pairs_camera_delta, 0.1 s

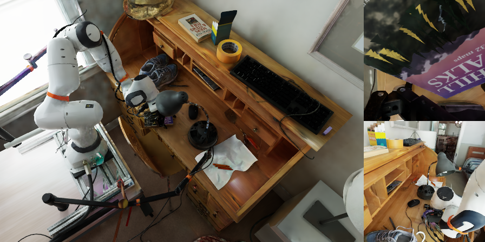R -67 12 1451, 43 69 58, 57 -71 42, 89. Camera 1446, 0 -50 -86

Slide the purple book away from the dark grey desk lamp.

position x=-30 y=-22 z=+6 rotation rx=+0.6 ry=-4.5 rz=-6.0 grip=-1
